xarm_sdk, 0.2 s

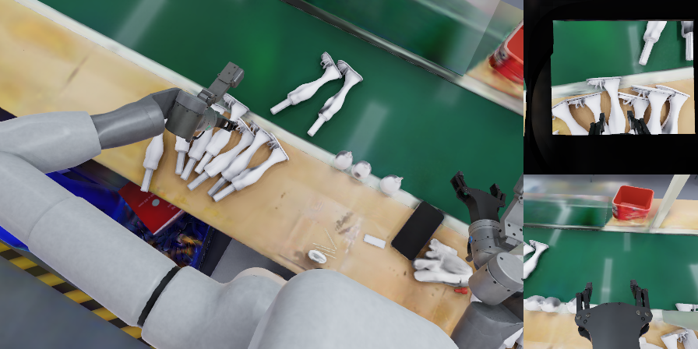R 470 -230 204, 81 10 -58, 13 -99 1, 72. L 355 361 86, 38 -2 -93, -5 -100 0, 44. Camera 117 114 962, 18 10 -98, 49 -87 0
right.set_servo_cartesian([469.7, -229.7, 203.6, 179.4, -54.4, 8.1])
right.set_gripper_position(850)
left.set_servo_cartesian([354.5, 360.9, 86.4, 179.9, -22.1, -2.9])
left.set_gripper_position(517)

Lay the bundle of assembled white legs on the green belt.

left.set_servo_cartesian([352.9, 359.9, 60.4, 179.8, -21.8, -3.0])
left.set_gripper_position(525)
